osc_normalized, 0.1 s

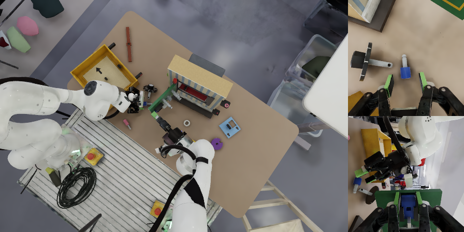R 427 58 188, 16 99 -1, 0 1 100, 30. L 446 179 31, 29 -42 -86, -82 -57 0, 52. Camera 361 -111 1267, 11 8 -99, 59 -81 0

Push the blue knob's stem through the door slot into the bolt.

[0.000, 0.000, 0.000, 0.000, 0.000, 0.000, 1.00, 0.008, -0.006, -0.021, 0.003, -0.002, 0.001, -0.18]
